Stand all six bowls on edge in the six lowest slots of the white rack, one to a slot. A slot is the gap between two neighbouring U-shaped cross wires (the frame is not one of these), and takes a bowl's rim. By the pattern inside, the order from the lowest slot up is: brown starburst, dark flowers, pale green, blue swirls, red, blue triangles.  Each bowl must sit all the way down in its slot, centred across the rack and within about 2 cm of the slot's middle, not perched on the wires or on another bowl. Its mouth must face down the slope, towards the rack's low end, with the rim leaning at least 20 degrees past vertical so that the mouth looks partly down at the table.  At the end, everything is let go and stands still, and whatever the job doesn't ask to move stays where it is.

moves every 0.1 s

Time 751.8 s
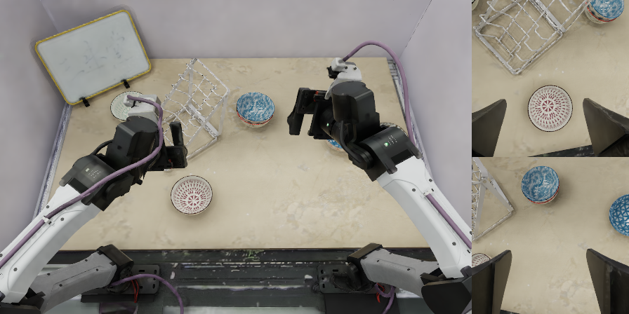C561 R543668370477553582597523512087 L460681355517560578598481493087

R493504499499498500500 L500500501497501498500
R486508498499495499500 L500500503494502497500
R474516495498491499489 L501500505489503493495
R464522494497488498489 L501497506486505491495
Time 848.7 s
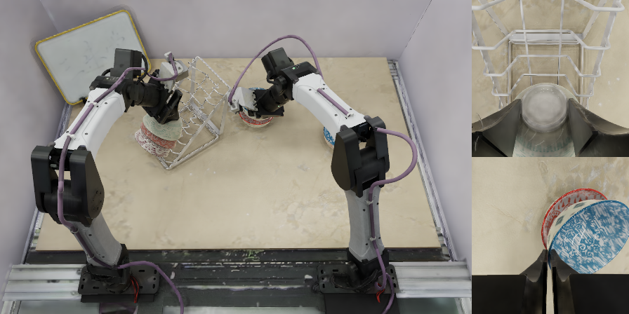C561 R520715403456588517483473595002 L457701399554571545563501423052

R496480508505499502499 L502514501492499508490
R497482508505499502499 L503513502493500508490
R496483509505499502499 L504511503494500507490
R496483510506499503499 L505509504495500506490
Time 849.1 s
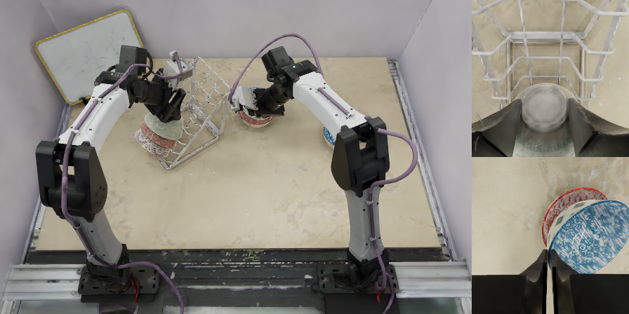C561 R520713403456588517483473595002 L458702400551574543563501422052

R496485509505499503499 L505508505496500505490
R497490506504499502499 L506507506497501504490
R497493505503499502499 L505505505498501503490
R497494503503499501499 L504504503498500503490
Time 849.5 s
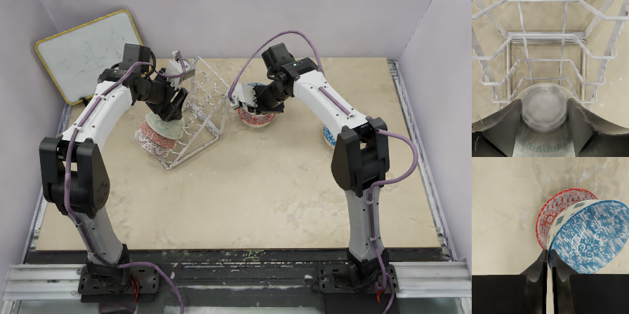C561 R519711405455587518483471594002 L459703400550576542563501422052

R498495503 L503504503498500503490
R498496502 L503504502498500503490
R499496502 L503503502498500503490
R499497501 L503503503498500503490
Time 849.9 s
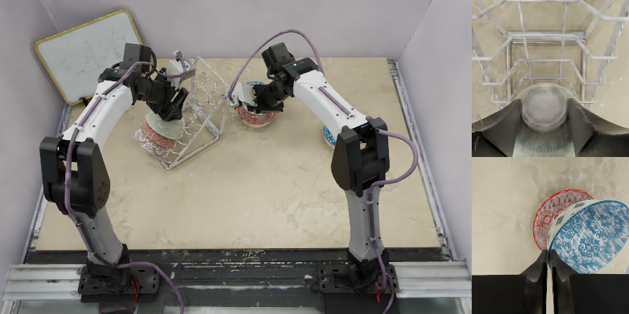C561 R519711405454587520483470594002 L459703401550576541563501422052

R500497500 L503503502
R500497500 L502503501
R500498499 L501502499
R500498499
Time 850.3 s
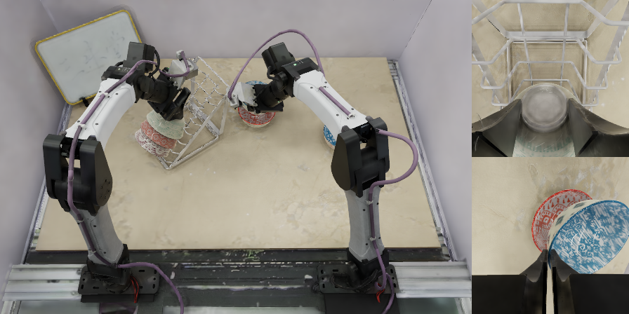C561 R519711406454587520482469594002 L460704401548578540563502422052

R500498499
R501498499
R501498499
R501498499
R500498499
hold
R500496498499504500499
R501494496498507500499 L501500500
R501491493497514500499 L501499500500500500514
R501487490496519500499 L501499500500500500513
R501484487495524500499 L500497499500500500513
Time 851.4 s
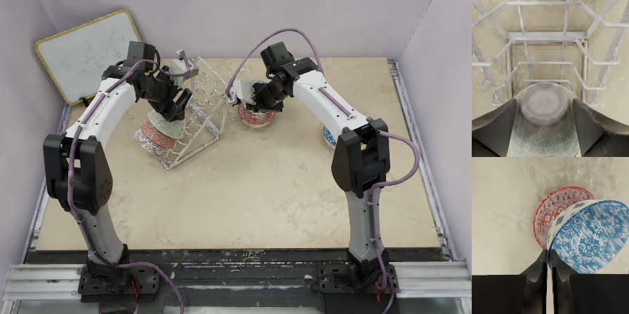C561 R519709405456587523491471595002 L460704401548578541563502422064

R501484485494527501499 L499496498
R503487484494530501499 L495489495
R505490483493532501499 L492481493
R505492482493532501499 L488474489
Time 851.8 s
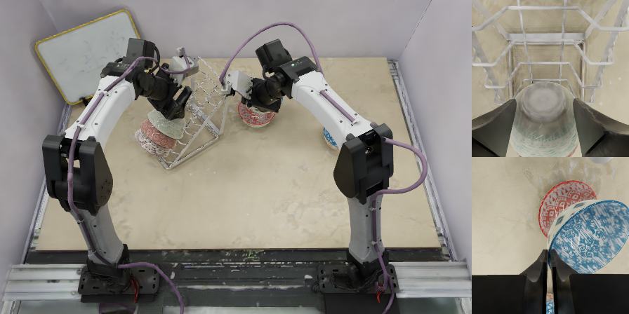C561 R517703401460587530514473595002 L460701401548578540562502422065

R504494481493533501499 L483469486
R503496480493533502499 L488468483498498497500
R503497479494533503499 L494467482497496494500
R501498479495532504499 L507474484494492489500
